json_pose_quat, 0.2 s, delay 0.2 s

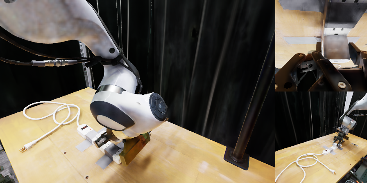R 517 -51 52, 0 70 -71, -100 -1 0, 51. Camera 276 -422 463, 71 56 -43, 62 -78 0
{"arm": {"position": [0.517, -0.051, 0.052], "rotation": [0.268, -0.658, 0.651, 0.267], "gripper": 0.051}}

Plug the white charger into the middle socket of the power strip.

{"arm": {"position": [0.514, -0.057, 0.082], "rotation": [0.222, -0.675, 0.668, 0.223], "gripper": 0.088}}
